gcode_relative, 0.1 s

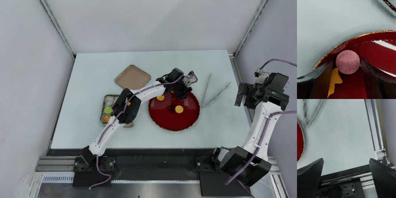R 225 -425 229, 55 -15 -82, -26 -97 0, 85. L 419 -182 25, 26 -69 -67, -94 -35 0, 53. Camera -175 0 967, 51 3 -86, 1 -100 -3

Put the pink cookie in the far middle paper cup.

T2 G91 G1 X-0.1 Y-0.4 Z2.8 A0.0 B0.0 C0.0 S34.2
